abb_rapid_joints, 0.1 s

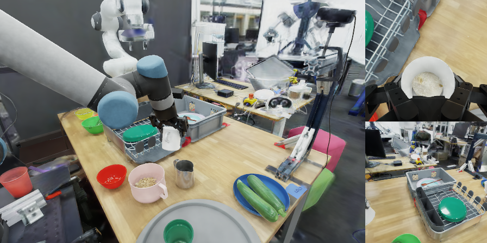R joints -204 -73 115 -144 -73 -52, 603 -37 190, 32 19 -93, 50 -87 0, 70. Camera 260 -535 532, 56 70 -44, 77 -64 -4
MoveAbsJ [-203.6,-73.3,114.6,-144.2,-72.6,-51.7], vmax, fine, tool0;
g_MoveTo 69.5;

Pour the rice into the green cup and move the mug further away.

MoveAbsJ [-203.5,-73.3,114.4,-144.2,-72.6,-51.6], vmax, fine, tool0;
g_MoveTo 40.2;
